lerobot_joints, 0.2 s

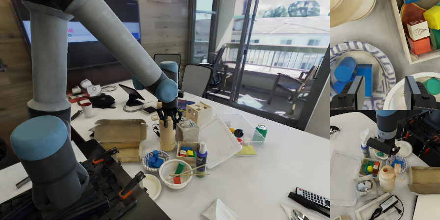R joints -196 -74 125 -141 -91 -38, 481 -8 225, 0 -2 -100, 36 -93 2, 34. Camera -10 -479 645, 62 64 -44, 71 -70 -2
{"j1.pos": -196.5, "j2.pos": -74.5, "j3.pos": 125.2, "j4.pos": -141.2, "j5.pos": -91.2, "j6.pos": -37.5, "grip.pos": 40}

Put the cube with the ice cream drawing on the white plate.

{"j1.pos": -199.5, "j2.pos": -68.5, "j3.pos": 123.4, "j4.pos": -143.7, "j5.pos": -87.3, "j6.pos": -45.5, "grip.pos": 40}
